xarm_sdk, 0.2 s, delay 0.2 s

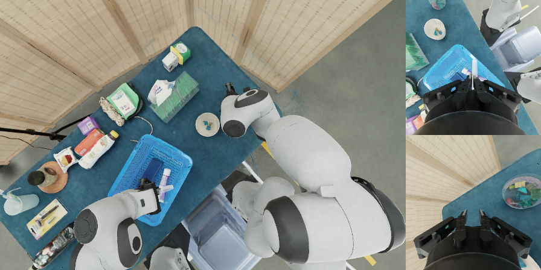R 432 -481 149, 43 -47 -77, -80 19 -56, 31. L 289 21 240, -11 -24 -96, -91 41 0, 3. Camera 288 -201 1016, 8 -6 -99, -62 -79 0
right.set_servo_cartesian([432.1, -481.5, 149.1, -143.8, -17.2, -115.4])
right.set_gripper_position(314)
left.set_servo_cartesian([289.5, 20.9, 240.1, -179.9, -15.5, -113.9])
left.set_gripper_position(27)

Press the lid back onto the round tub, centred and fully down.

right.set_servo_cartesian([431.6, -543.1, 181.9, -134.8, -25.8, -126.8])
right.set_gripper_position(315)
left.set_servo_cartesian([289.5, 20.9, 240.2, -179.9, -15.5, -113.9])
left.set_gripper_position(0)
